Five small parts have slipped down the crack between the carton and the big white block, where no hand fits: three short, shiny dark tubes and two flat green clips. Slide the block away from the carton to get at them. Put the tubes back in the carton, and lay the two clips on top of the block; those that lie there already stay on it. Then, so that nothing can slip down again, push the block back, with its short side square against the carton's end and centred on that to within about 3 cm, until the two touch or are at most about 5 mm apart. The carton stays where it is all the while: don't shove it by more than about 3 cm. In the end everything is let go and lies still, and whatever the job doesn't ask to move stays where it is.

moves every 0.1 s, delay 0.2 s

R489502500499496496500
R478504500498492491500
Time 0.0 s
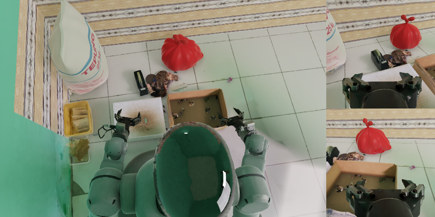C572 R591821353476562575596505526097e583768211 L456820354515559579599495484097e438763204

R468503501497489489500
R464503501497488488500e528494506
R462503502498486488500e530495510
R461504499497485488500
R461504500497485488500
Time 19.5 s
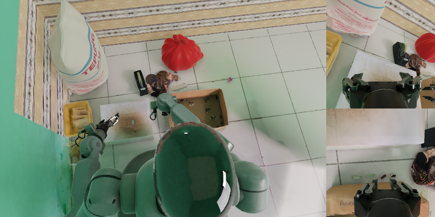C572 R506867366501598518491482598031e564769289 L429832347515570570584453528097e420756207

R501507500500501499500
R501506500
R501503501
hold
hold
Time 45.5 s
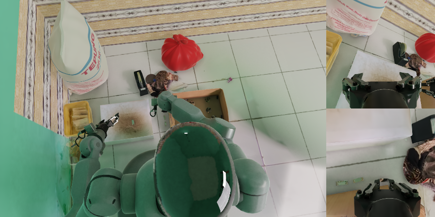C572 R506870374500597523498477597020e568760303 L429832347515570570584453528097e420756207

R493442497497491509490
R513447501498491507490
R529455499499492506490
R539475498500495503490
R540490499e531501483
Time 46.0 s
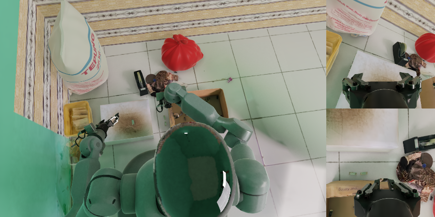C572 R508845371487598517486481597020e585759301 L429832347515570570584453528097e420756207

R537498496e524504481
R521498497
R523498499
R528500496
R538503496
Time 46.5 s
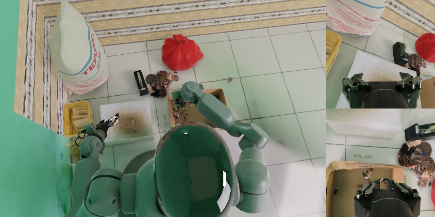C572 R524841370485597517483480597020e599757295 L429832347515570570584453528097e420756207

R524501498
R520509499499501499490
R521517498498501499490e502505490
R529523497498503497490e502506488
R521528498498504497490
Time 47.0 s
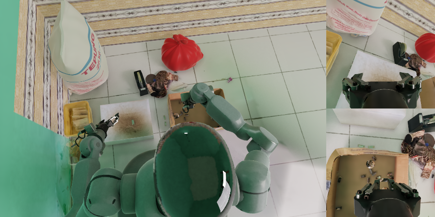C572 R537843368485598516483481597020e606756291 L429832347515570570584453528097e420756207

R512533500497503497490
R508534498497502497490
R506532498497502497490
R504529499497502497490
R502526499498502497490
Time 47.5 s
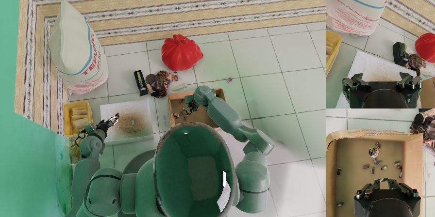C572 R546858368491599513487486598020e603759289 L429832347515570570584453528097e420756207

R501520499e484508499
R501513499499501499490e488507498
R500511498
R499510500499501499490
R500509500
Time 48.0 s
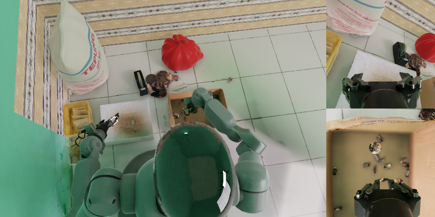C572 R548868368495599511489489599020e596762289 L429832347515570570584453528097e420756207

R499508500499501499490
R500507500
R500507500
R500507500
R500505500499501499490
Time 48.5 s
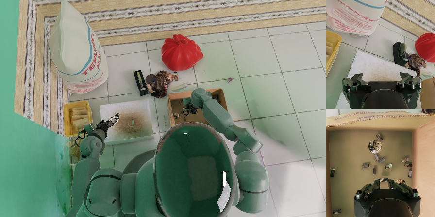C572 R548873368497600509491490599020e593763291 L429832347515570570584453528097e420756207

R499502500
R498500500
hold
hold
R499499500500499500519 L495502499498494494500
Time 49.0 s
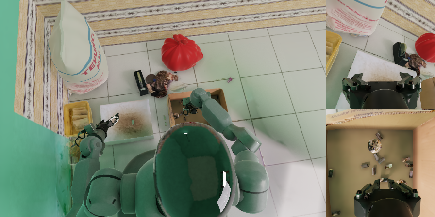C572 R548874368498600509492491599020e592763291 L429832347515570570584453528097e420756207

R499499500500500500519 L490504498495489489500
R497487500501499502516 L486505498493487488500e500504506
R495475500502498503505 L486504499494486489500e493501507
R495467501503497504500 L487504498495489492500
R494464501503497504500 L491504498495491492500
R494462501503497504500 L491503499495491492500e491498506
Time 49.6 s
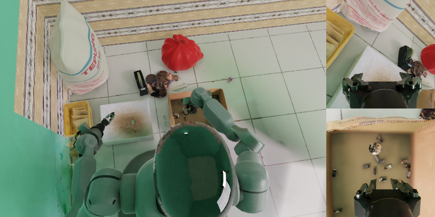C572 R547868367495599510490489599038e595762290 L425834345515574566567443548097e420758209

R496476501502498503500 L494501500498494496500e480491503
R494478500502498502500 L494503498497495497500
R490472497502497503500 L496505496495493493500
R486464499504497504500e510499493 L492503499496491493500e488495505
R493477500503498502500e506500494 L494502500498494496500e478488503
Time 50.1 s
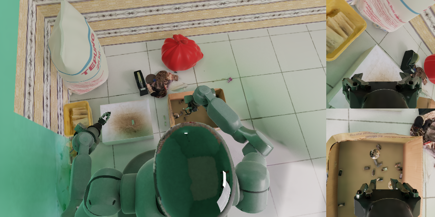C572 R543853367489599513486485598038e603760287 L422835344515577562553441561097e417757211

R483485497 L494504497497495497500
R474486494501499501500 L495505496496493494500
R463483493501498503500 L492504498495491493500e490496505
R476489496 L494502500497494496500e484491504
R476495496 L493502499497495497500
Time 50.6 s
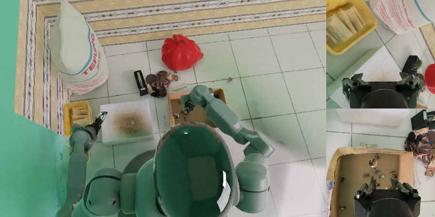C572 R535843365486598516484482597038e603760286 L419837343515579559537440571097e414756213

R470499493 L495503498496492494500
R460499490 L491503499496490494500
R473499494 L495502500498494496500e496499503
R475502495e480508499 L495503499497494496500e495498503
R472505494e475509500 L493503498496492495500
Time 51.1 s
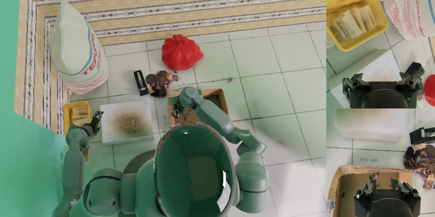C572 R520841363484597517483481597038e596763288 L417838342514582556523442579097e411755215

R461506489499500500500 L491503498496490494500
R475504492 L494502499498493496500
R485515494497500498500 L495502499497493496500
R491529496496501496500 L494503499496491494500
R489535494495501495500 L491503500496490494500
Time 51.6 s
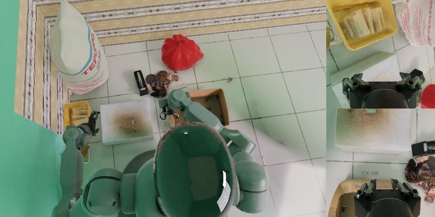C572 R507843360486598516483482597038e585766290 L414839341514584552508446584097e411756217

R494535495494501495500 L491504498495490495500
R500532498495501495500 L493503499496491495500
R503528498496502496500 L495502500497492496500
R503522498497501497500 L495502499497493497500
R502515499498500498500 L498501500498496497500
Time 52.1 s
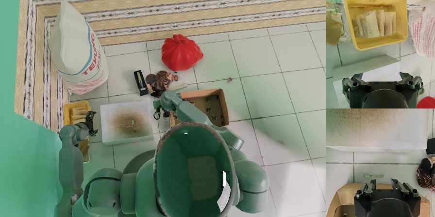C572 R505859358494599508484491598038e574766293 L410840341513587548489454588097e413759220

R501512499498500498500
R501511499498501498500
R500510500
R501508500499500499500
R501508499
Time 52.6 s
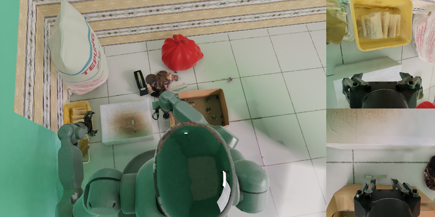C572 R506867358498600504485495599038e569766294 L409840341513588546483456588097e413760221

R500507500499500499500
R500507499
R500505500499501499500
R500503500
hold
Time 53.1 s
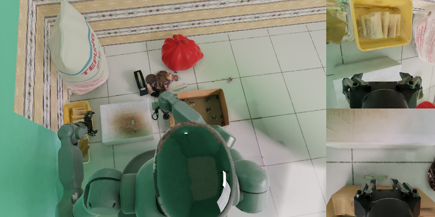C572 R507871357500600502486498599038e566765295 L410840341513588546483456588097e414760221

hold
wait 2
R500505501
R500509500
R500510499
R500509499
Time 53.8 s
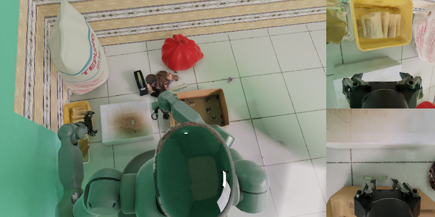C572 R507872358500600503486497599038e564765295 L410840341513588546483456588097e414760221

R500509498
R500508499
R500507500
R501506500
R502504499
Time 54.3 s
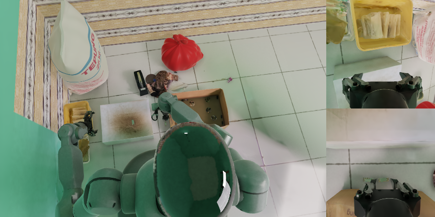C572 R506876358499600502487498599038e562764296 L410840341513588546483456588097e414760221

R502502499
R501502499
R501502499
R502501499
R502501499
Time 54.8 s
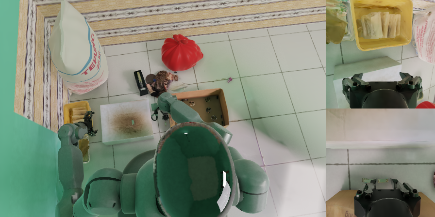C572 R506877358499600502486498599038e562763298 L410840341513588546483456588097e414760221

hold
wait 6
R501501499500500500462
R501501499500500500462
R501501499500500500474
R501501499500500500473
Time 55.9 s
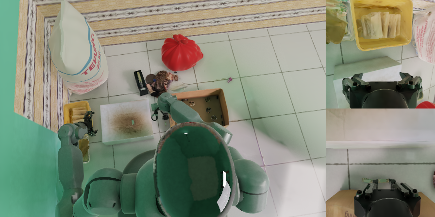C572 R506877358500600503486497599028e563763298 L410840341513588546483456588097e414760221

R501501499500500500473
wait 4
R500487499
R500474499
R492456504501499505490
R484445505502499509490
R480441505504499512490
R476440503504499514490
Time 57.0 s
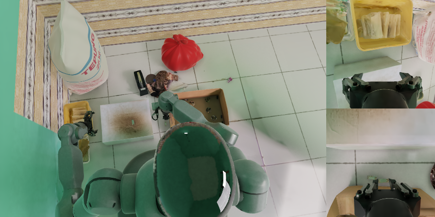C572 R506866356497600501486498599028e570764297 L410840341513588546483456588097e414760221

R467449498502499514490
R458457498502498512490
R456477496501497508490
R460491496501497504490
R468499497500498502490
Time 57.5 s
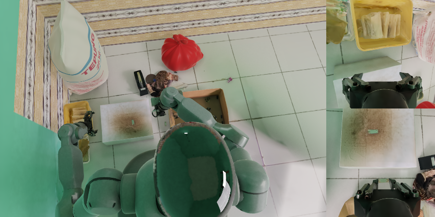C572 R492844355477597505485492599028e579764296 L410840341513588546483456588097e414760221

R475499499
R482498501500499502490
R486500501
R489503501
R490504501
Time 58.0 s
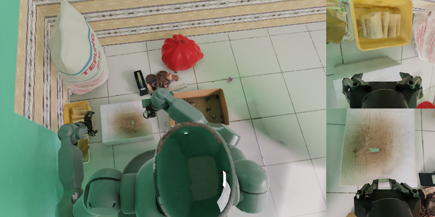C572 R480844353474596504483492598028e570764296 L410840341513588546483456588097e414760221

R491503501
R492503501
R492502501
R492503500e495497504
R493501501e497497505
